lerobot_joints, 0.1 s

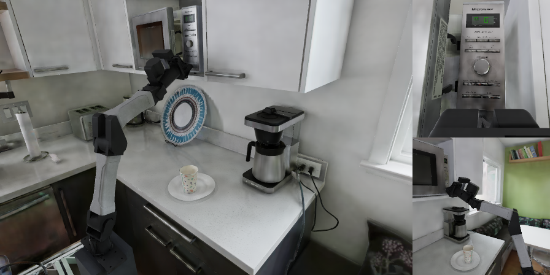R joints 10 110 124 14 7 -5, 566 78 552, 88 3 47, 3 -100 1, 0. Camera -212 -673 657, 70 60 -38, 64 -76 -3
{"j1.pos": 10.4, "j2.pos": 110.5, "j3.pos": 124.2, "j4.pos": 14.4, "j5.pos": 7.4, "j6.pos": -4.6, "grip.pos": 0}

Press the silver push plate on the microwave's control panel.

{"j1.pos": 12.1, "j2.pos": 94.1, "j3.pos": 104.3, "j4.pos": 16.8, "j5.pos": 9.4, "j6.pos": -5.0, "grip.pos": 54}
